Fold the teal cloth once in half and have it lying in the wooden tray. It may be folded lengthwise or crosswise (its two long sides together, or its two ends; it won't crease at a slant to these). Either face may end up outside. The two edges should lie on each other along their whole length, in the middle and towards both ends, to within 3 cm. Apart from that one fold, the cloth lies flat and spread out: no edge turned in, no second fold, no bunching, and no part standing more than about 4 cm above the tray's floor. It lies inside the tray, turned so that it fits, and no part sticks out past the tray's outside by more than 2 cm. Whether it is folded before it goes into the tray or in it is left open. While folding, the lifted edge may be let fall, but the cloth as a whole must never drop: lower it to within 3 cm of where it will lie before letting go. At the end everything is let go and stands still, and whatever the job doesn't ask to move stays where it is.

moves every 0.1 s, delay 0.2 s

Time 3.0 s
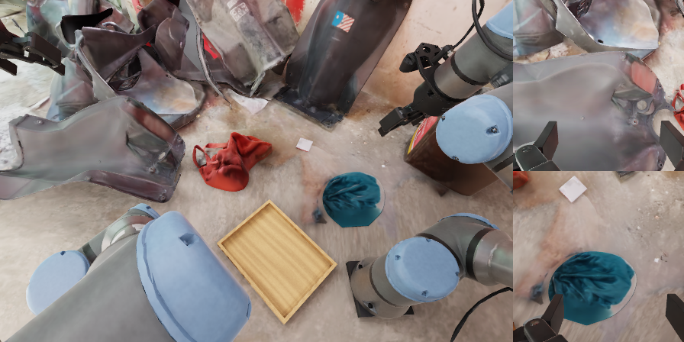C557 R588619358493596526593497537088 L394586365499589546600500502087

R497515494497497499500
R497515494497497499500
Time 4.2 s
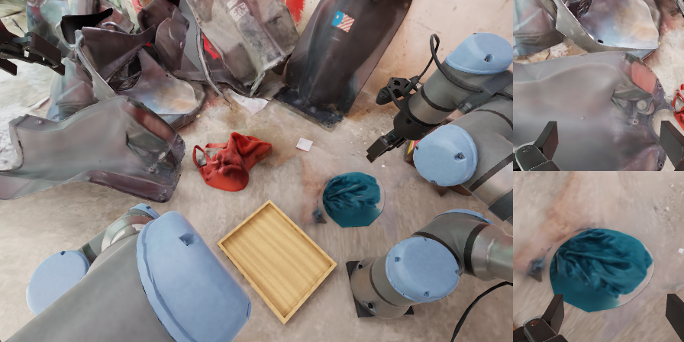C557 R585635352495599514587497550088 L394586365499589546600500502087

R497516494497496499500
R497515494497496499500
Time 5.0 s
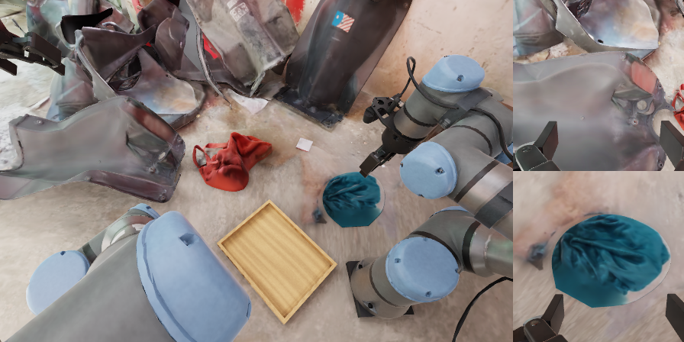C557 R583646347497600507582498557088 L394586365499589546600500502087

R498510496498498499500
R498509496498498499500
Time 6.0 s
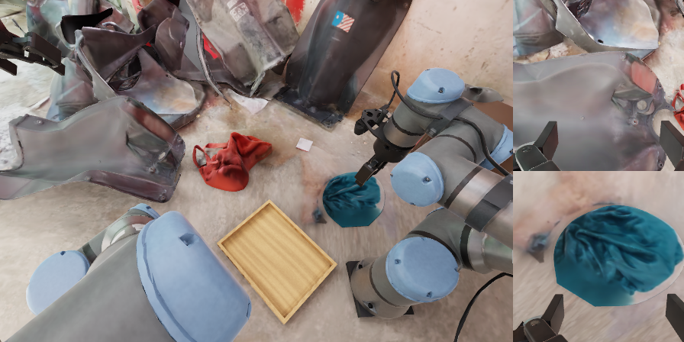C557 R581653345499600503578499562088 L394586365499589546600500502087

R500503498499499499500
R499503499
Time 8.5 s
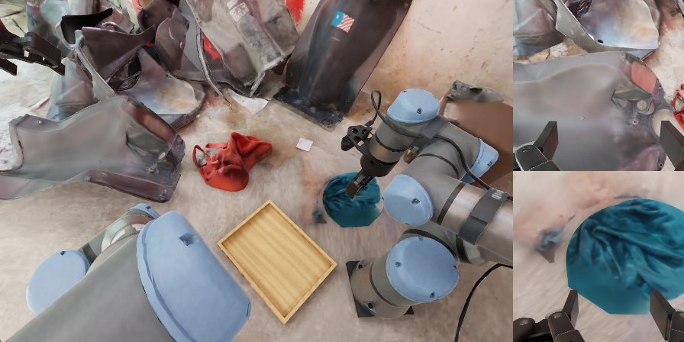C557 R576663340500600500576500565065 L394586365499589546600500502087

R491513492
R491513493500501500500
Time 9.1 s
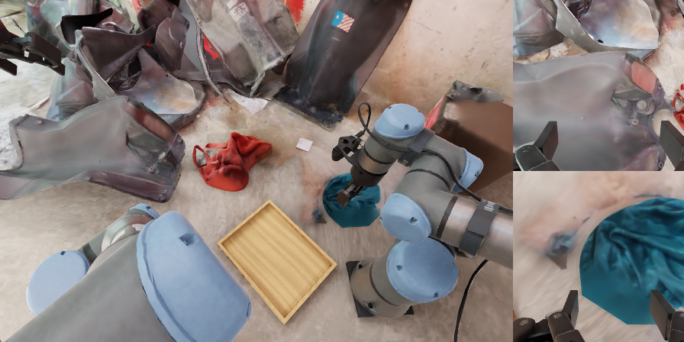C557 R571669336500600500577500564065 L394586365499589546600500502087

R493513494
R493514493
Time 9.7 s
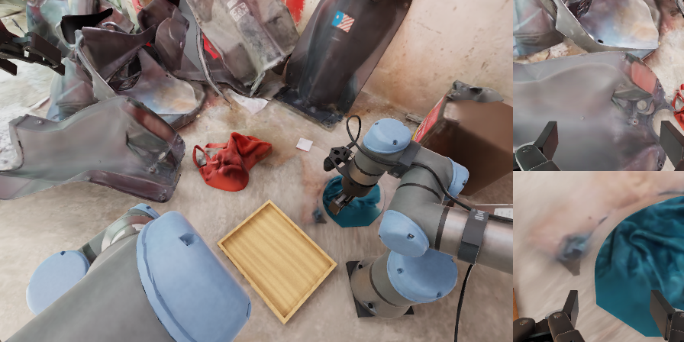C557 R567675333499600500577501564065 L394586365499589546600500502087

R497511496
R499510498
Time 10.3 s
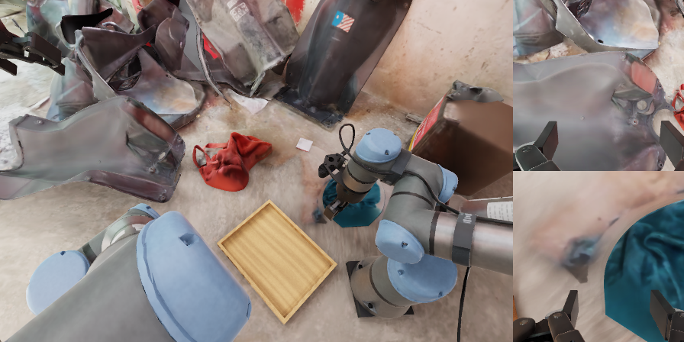C557 R565680331499600500577501564065 L394586365499589546600500502087

R500506499
R501506499
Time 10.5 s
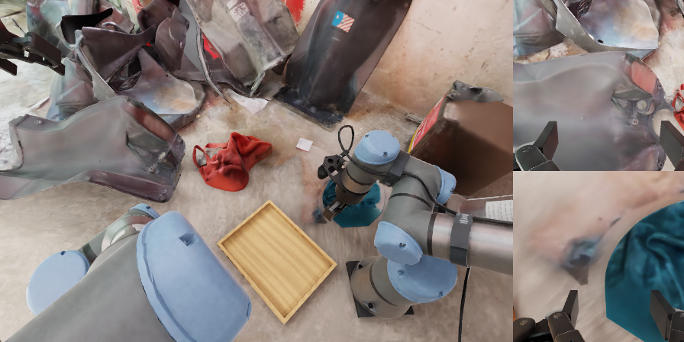C557 R564682331499600500577501564065 L394586365499589546600500502087

R501505499
R501505499
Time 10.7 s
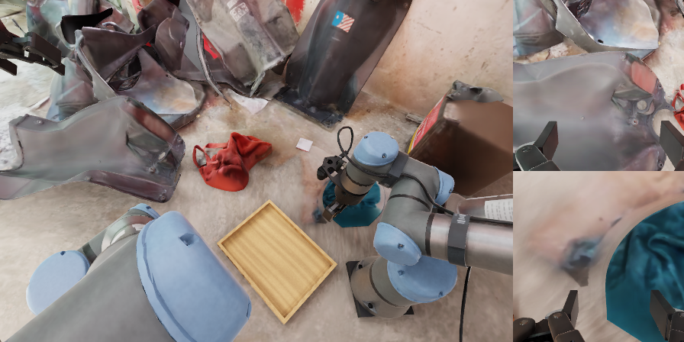C557 R564683331499600500577501564065 L394586365499589546600500502087

R501505500
R501505500
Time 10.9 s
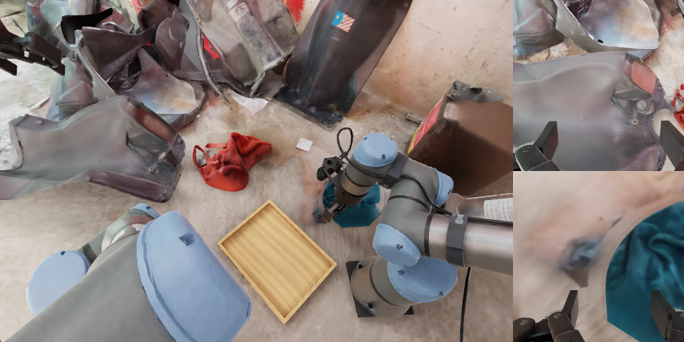C557 R564684331499600500577501564065 L394586365499589546600500502087

R501504500
R501504499
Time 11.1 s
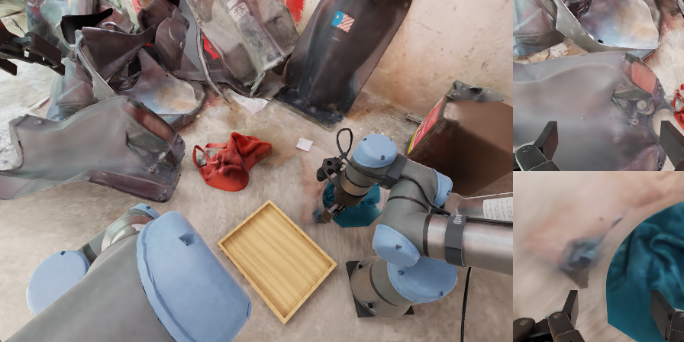C557 R564684331499600500577501564065 L394586365499589546600500502087

R501504499
R501504499
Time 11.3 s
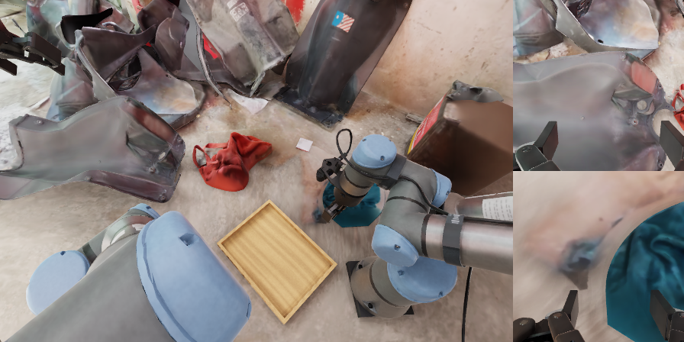C557 R564685331499600500577501564065 L394586365499589546600500502087

R501504500
R501504500
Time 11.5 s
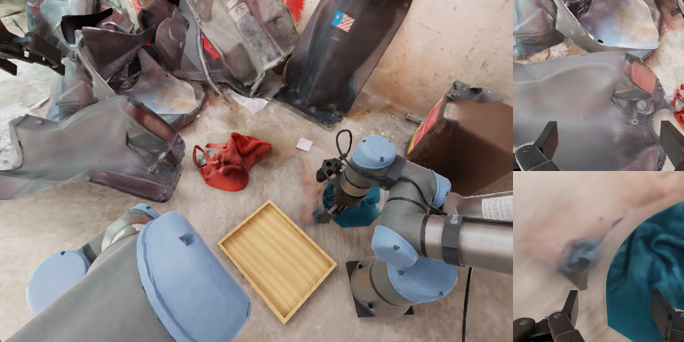C557 R564685331499600500577501564065 L394586365499589546600500502087

R501504499
R501503499
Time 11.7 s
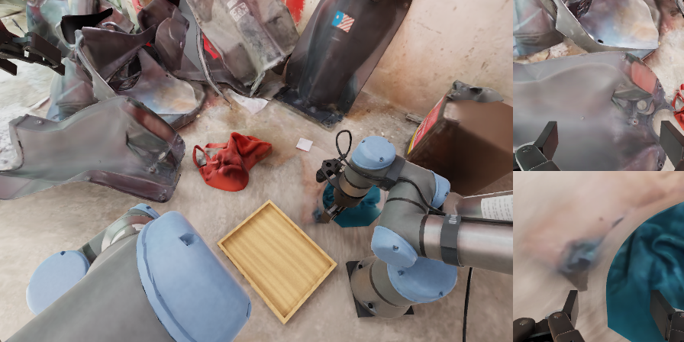C557 R564686331499600500577501564065 L394586365499589546600500502087

R501503499
R501504500
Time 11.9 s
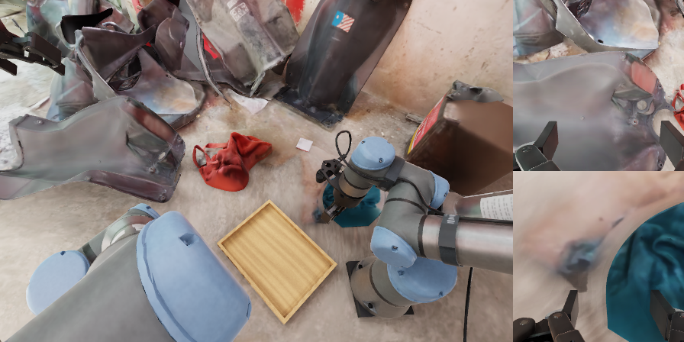C557 R564686331499600500577501564065 L394586365499589546600500502087

R501504500
R501503500
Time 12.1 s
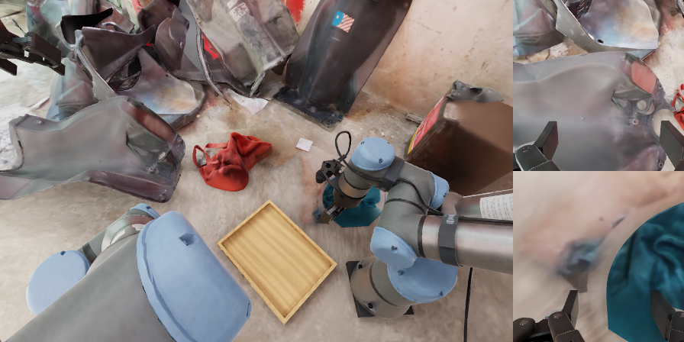C557 R564687331499600500577501564065 L394586365499589546600500502087

hold
hold
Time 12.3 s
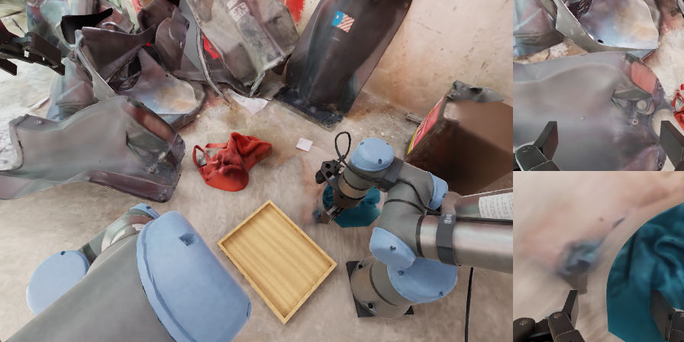C557 R564687331499600500577501564065 L394586365499589546600500502087

hold
hold
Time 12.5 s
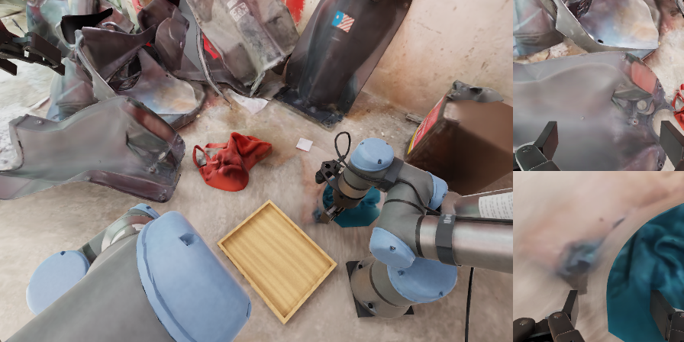C557 R564687331499600500577501564065 L394586365499589546600500502087

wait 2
R500500500500501500460
R500500500500501500460
R500500500500501500460
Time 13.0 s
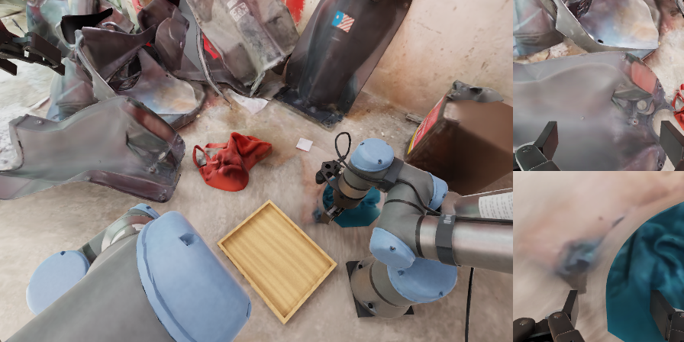C557 R564688331500600500577500564065 L394586365499589546600500502087

R500500500500500500460
R500500500500500500466
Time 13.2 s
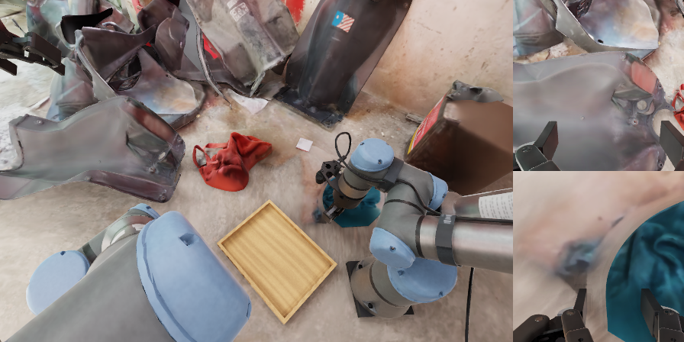C557 R564688331500600500577500563050 L394586365499589546600500502087

R500500500500500500476
R500500500500500500486
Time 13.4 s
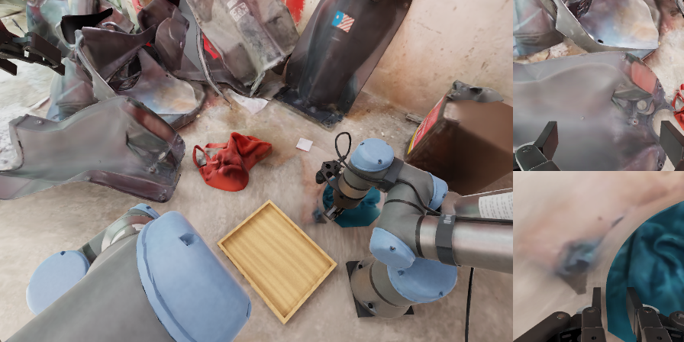C557 R564688331500600500577500563019 L394586365499589546600500502087

R500500500500500500491
R500500500500500500491
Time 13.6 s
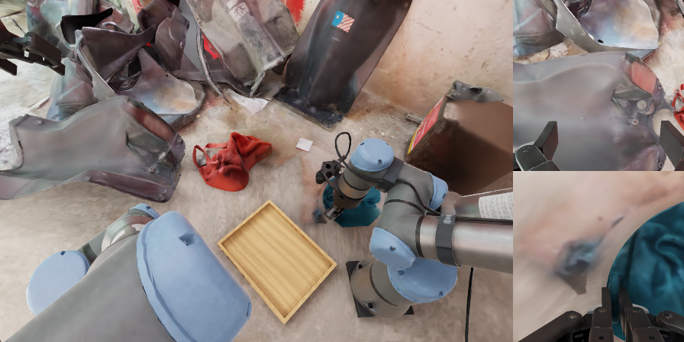C557 R564688331500600500577500563010 L394586365499589546600500502087

R500500500500500500491
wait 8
R500494500
R500488500
R499483500
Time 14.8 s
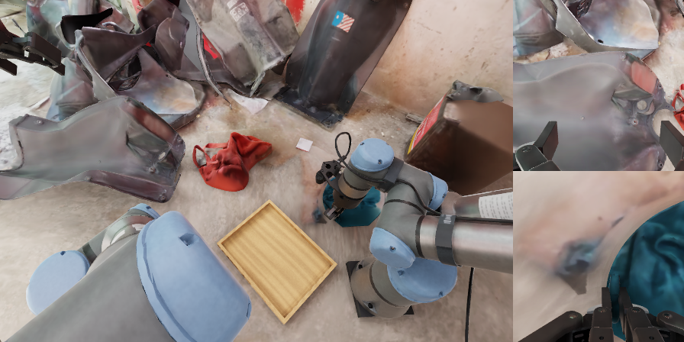C557 R564688331500600500577500563010 L394586365499589546600500502087

R499482500
R499482500
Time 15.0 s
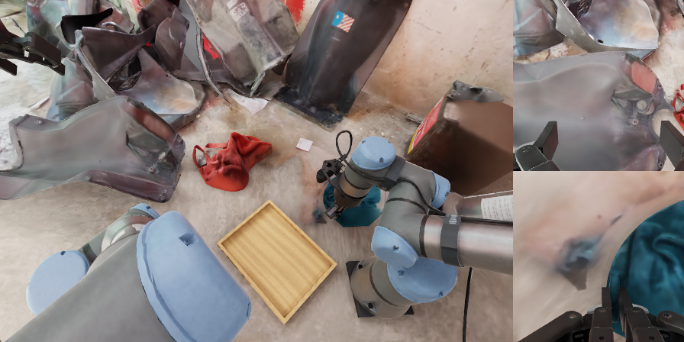C557 R565685331500600500577500563010 L394586365499589546600500502087

R499482501
R499488501
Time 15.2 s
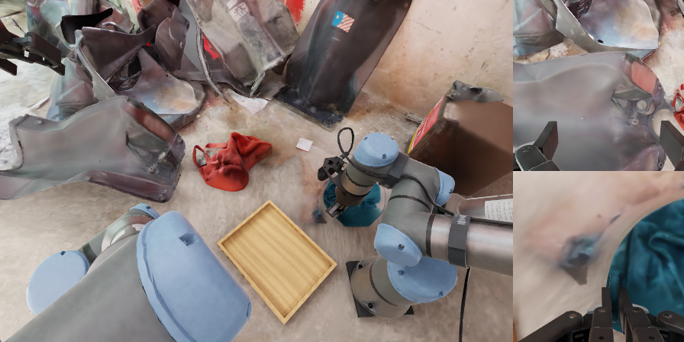C557 R565682331500600500577500563010 L394586365499589546600500502087

R498488500
R498486500
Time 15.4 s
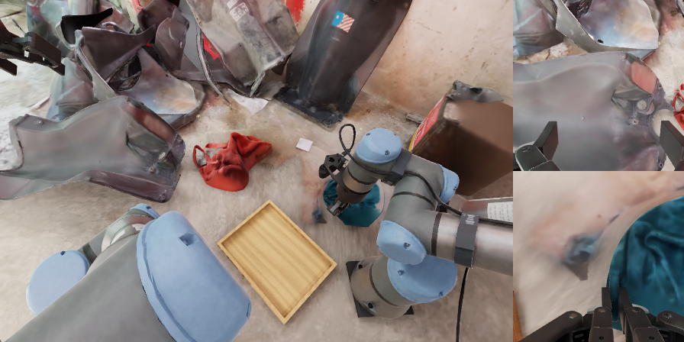C557 R565679331500600500577500563010 L394586365499589546600500502087

R497482500
R498482500
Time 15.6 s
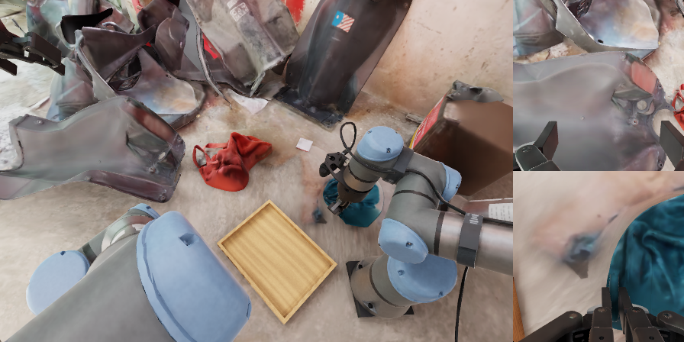C557 R565678331500600500577500563010 L394586365499589546600500502087

R498483499
R498482500
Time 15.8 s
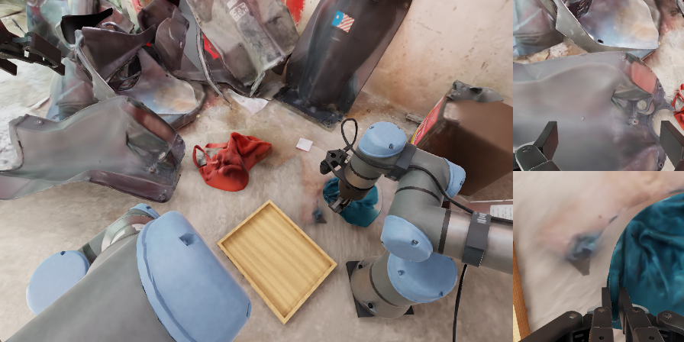C557 R565675331500600500577500563010 L394586365499589546600500502087

R498487500
R495488498
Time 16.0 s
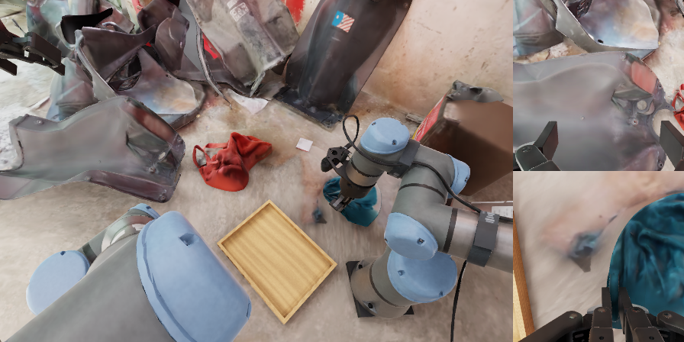C557 R564672330500600500577500563010 L394586365499589546600500502087

R493489496
R490486495
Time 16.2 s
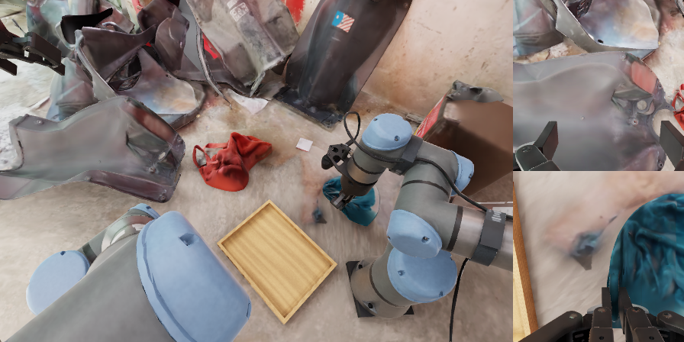C557 R564669331500600500577500563010 L394586365499589546600500502087

R491486495500499500491
R491485495
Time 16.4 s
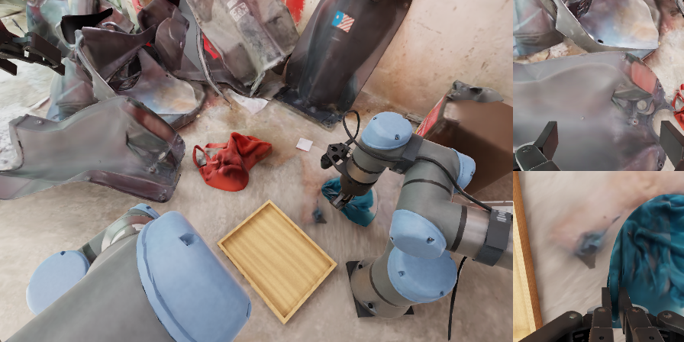C557 R563667330500600500577500563010 L394586365499589546600500502087

R491485495
R493489497
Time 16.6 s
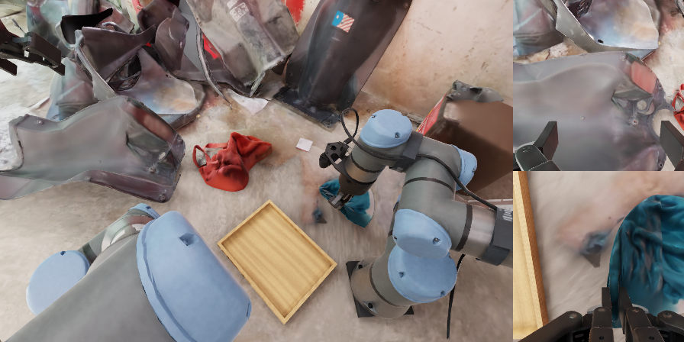C557 R561665329500600500577500564010 L394586365499589546600500502087

R491492495501499500491
R489494494
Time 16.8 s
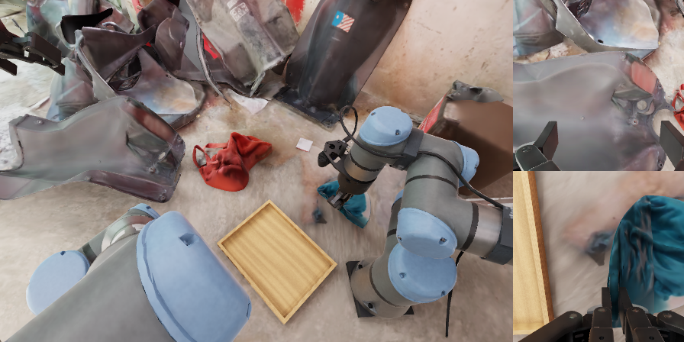C557 R560662328500600499577500564009 L394586365499589546600500502087

R486493492500498501491
R486493492
